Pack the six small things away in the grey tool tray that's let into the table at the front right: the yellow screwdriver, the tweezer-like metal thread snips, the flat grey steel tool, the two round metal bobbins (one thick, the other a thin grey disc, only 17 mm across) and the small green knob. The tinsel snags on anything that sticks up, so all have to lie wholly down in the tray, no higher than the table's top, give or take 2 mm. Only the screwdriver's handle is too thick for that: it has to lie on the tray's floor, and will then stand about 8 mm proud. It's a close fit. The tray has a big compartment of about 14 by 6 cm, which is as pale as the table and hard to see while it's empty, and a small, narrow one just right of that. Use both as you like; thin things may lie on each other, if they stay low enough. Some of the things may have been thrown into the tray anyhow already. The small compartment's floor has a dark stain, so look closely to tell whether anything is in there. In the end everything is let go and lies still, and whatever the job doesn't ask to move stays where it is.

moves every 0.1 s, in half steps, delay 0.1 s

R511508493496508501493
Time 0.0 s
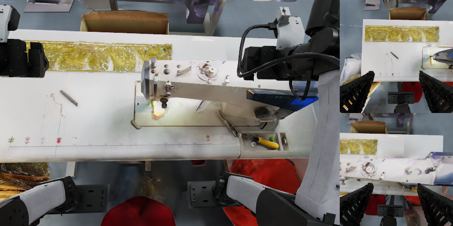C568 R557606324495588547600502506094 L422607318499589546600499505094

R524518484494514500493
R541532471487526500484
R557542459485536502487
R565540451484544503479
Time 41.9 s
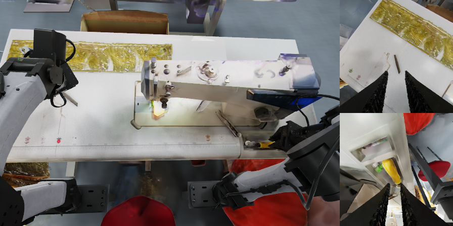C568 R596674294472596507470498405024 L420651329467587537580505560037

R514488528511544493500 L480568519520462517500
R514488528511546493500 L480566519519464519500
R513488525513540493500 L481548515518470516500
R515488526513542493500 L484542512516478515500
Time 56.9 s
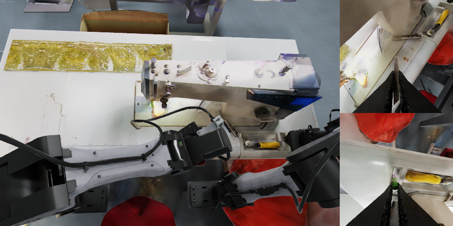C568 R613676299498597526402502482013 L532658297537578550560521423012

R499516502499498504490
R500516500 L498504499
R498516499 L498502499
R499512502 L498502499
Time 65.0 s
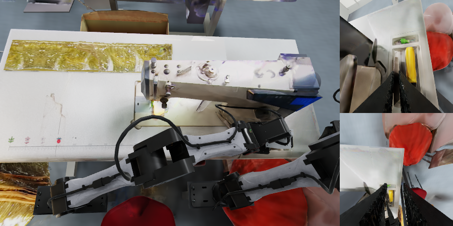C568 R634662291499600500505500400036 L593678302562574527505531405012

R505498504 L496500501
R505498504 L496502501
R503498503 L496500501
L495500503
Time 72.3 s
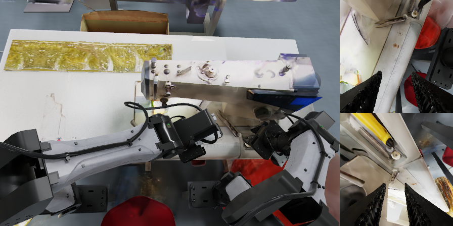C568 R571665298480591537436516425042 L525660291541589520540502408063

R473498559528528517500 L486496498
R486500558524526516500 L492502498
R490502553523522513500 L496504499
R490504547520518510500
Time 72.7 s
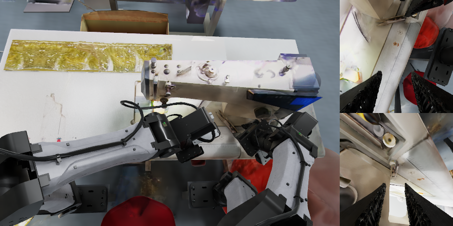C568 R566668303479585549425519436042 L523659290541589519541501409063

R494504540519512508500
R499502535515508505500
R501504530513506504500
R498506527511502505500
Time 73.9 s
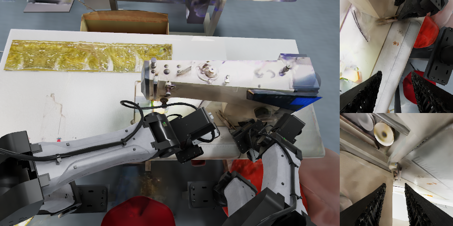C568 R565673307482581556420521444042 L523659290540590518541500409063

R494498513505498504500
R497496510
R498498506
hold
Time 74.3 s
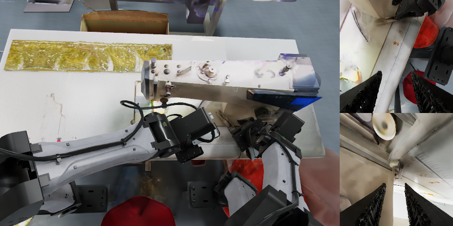C568 R565672309480579558420521444042 L523659290540590518541500409063

hold
hold
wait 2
R501504496492500498500
R504506495487502496500
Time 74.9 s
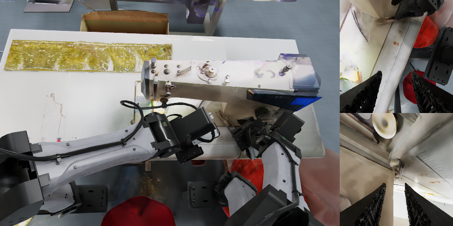C568 R564672309480579558420521444042 L523659290540590518541500409063

R507510492481502492500
R515508492478506489500
R519502493479506487500
R521498494481508488500
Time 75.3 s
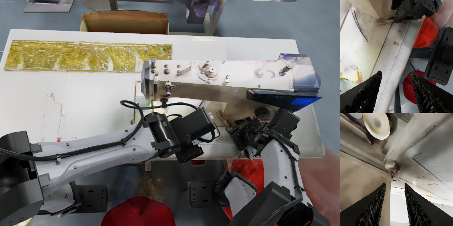C568 R563674309480582554421519441042 L523659290540590518541500409063

R519504491482508490500
R516512488483506495500
R514516490484506499500
R513514493485504500500
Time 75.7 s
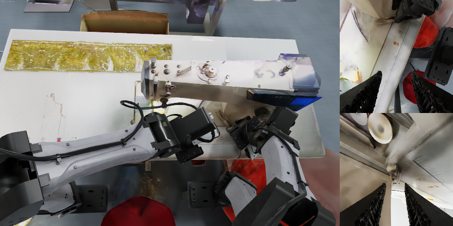C568 R564676309482585549421517441042 L523659290540590518541500409063

R516504497490504497500
R517502499493504496500
R518500502494504494500
R516502501493504496500
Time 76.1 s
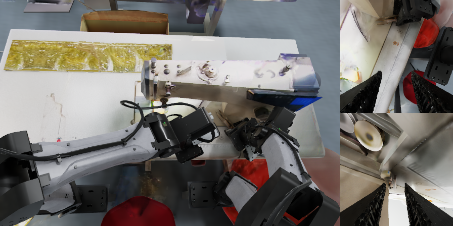C568 R563678307480587545420512441042 L523659290540590518541500409063

R518504502494504494500
R518502502494504494500
R517502499494504494500
R517502499494502494500
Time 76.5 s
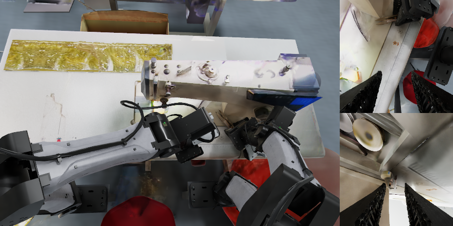C568 R563679308479587545420511441042 L523659290540590518541500409063

R518502497494502492500
R518502497494502492500
R516502497494502492500
R514502496496502492500
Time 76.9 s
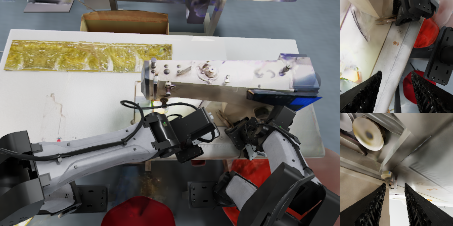C568 R563679308479587544420511441042 L523659290540590518541500409063

R514502496495502494500
R512502495495502494500
R508502496497502495500
R505502497
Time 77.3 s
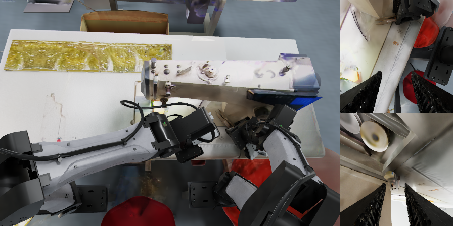C568 R564679309480588544420511441042 L523659290540590518541500409063

R503502497
R501502496
R501502496
R501502496
R501502496
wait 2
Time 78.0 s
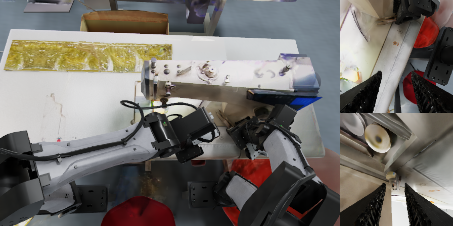C568 R565678308482588544420512441042 L523659290540590518541500409063

R497502497
R497502497
R495502496
R495502496499498502460
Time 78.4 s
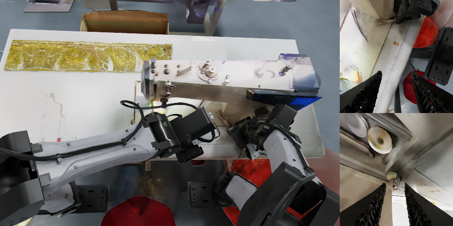C568 R565678308483588543420513442042 L523659290540590518541500409063

R494502498499498502460
R494500500501498503479
R495498503501498503481
R496498501501498503481
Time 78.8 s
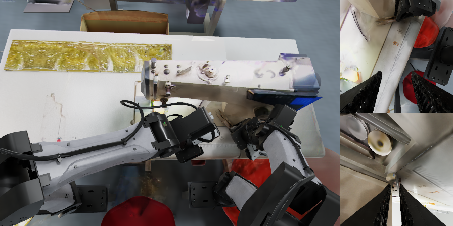C568 R566679308483589543420513442020 L523659290540590518541500409063

R496498501501498503481
R497490503504498501490
R496480505509500499490
R497466503512500495490
R497454503517500493490
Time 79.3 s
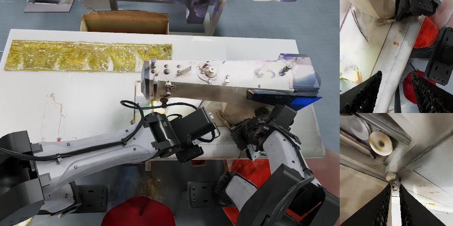C568 R566678308484589544420515441020 L523659290540590518541500409063

R500446506514500496490
R501448509509498499490
R511446512504492501490
R519436514502484501490
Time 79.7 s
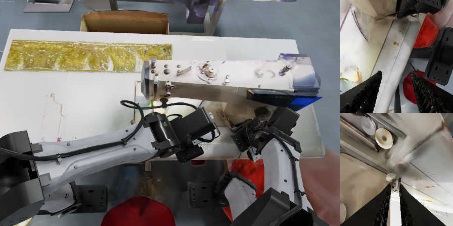C568 R565673306486587547422520441020 L523659290540590518541500409063

R531438516502472501490
R538444520504460499490
R544452520506452500490
R548456521509448499490
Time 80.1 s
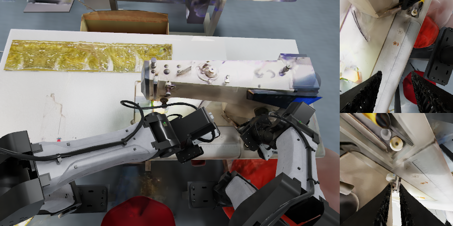C568 R570669305481590539430515430020 L523659290541590518541500409063

R550464515511444499490
R545472510510442501490
R542480498510440503490
R538488491506440506490
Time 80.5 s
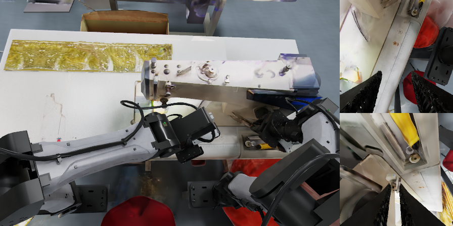C568 R580666306475591533449517416020 L523659290541590518541500409063

R538492487506440508490
R540496487503440509490
R540502485501442509490
R541508483500444508490
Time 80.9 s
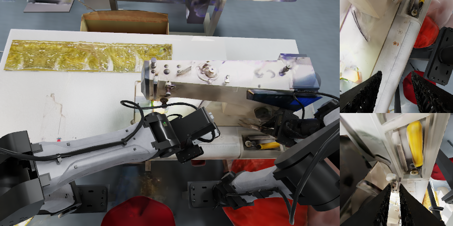C568 R589668305466590526474517405020 L523659290541590518541500409063

R524504482500458508490
R518506483498466508490
R511508485498472508490
R514510488498476508490
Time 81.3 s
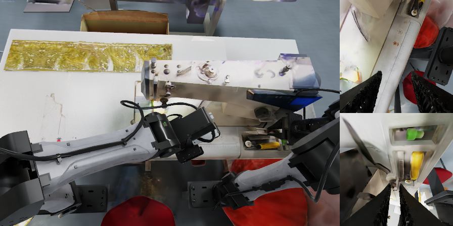C568 R595671303462591518496517402020 L523659290541590518541500409063

R511512491497484510490
R505510491497490510490
R502508494497494510490
R501508496498496508490
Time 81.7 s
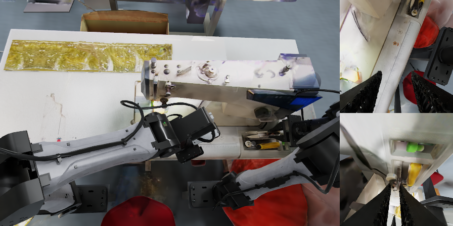C568 R597674302460591513505517402020 L523659290541590518541500409063

R501510498500500508490
R502510501500502508490
R502510501500502506490
R504508501500504506490
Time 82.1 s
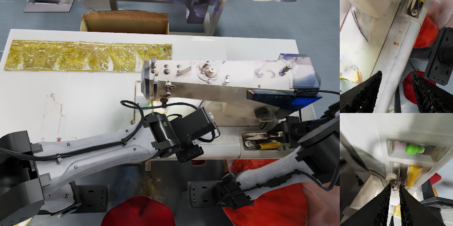C568 R597676302458590512507516402020 L523659290541590518541500409063

R503506503501504504490
R503504503501504504490
R501504503500504506490
R501504503500504506490
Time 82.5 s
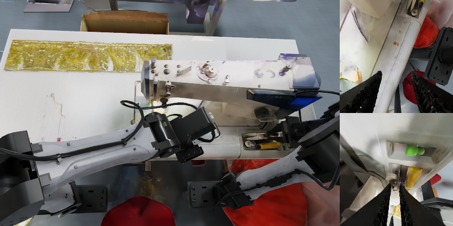C568 R597676302458590512508516402020 L523659290541590518541500409063

R501504503500504506490
R501502503501504504490
R503496505
R502494507
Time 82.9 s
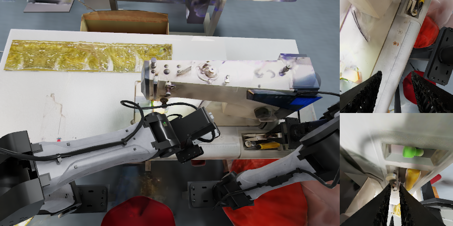C568 R597677301457590511507515401020 L523659290541590518541500409063

R502494507
R500496506
R497496503
R496498501
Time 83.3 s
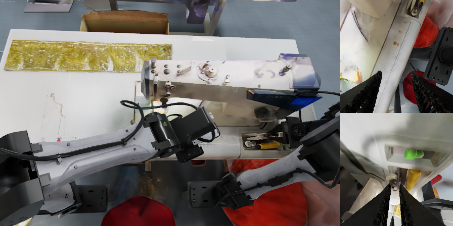C568 R598677302457590512506516402020 L523659290541590518541500409063

R496498499
hold
hold
R497506497497500503490
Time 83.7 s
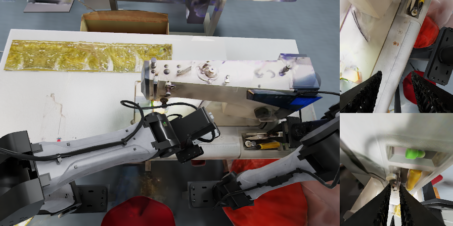C568 R598677302457589513506517402020 L523659290541590518541500409063

R497512497
R497512497
R499510497497500503490
R501508498
R501510498
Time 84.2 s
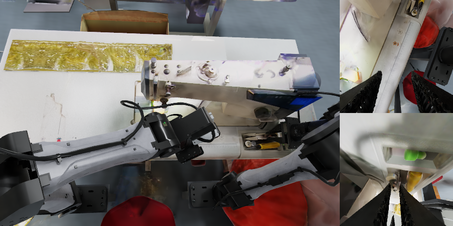C568 R597678302455589512506516401020 L523659290541590518541500409063

R501508498499500502490
R503508499
R503508499
R502504501
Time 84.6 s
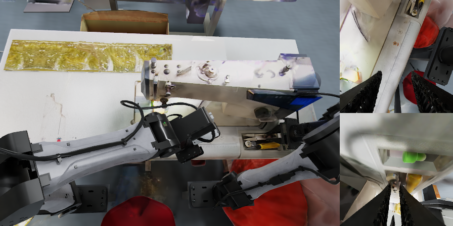C568 R597679301454588511505515401020 L523659290541590518541500409063

R504502501
R504502501
R504502501
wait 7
R501504503
R503506503
R502506501
R502504501
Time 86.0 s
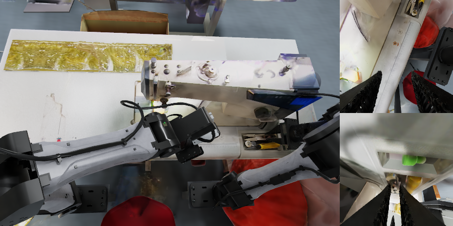C568 R597680301454588511505515401020 L523659290541590518541500409063

R500502500
hold
hold
R500502500498500499514
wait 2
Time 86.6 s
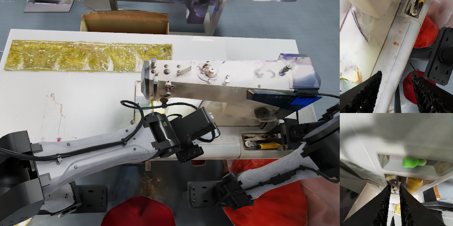C568 R598680301454588511505515401025 L523659290541590518541500409063

R500500508502502501492
R500500508502502501492
R500500506502502501495
hold
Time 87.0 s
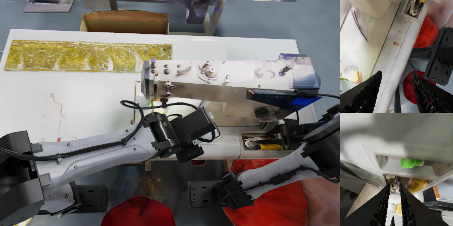C568 R598680301454588511505515401024 L523659290541590518541500409063

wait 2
R500490500501500498500
R502482501502500494500
R502466501504500493500
R502452501505500489500
R501444498506500487500
R497438495504500487500
R488442484501502484511
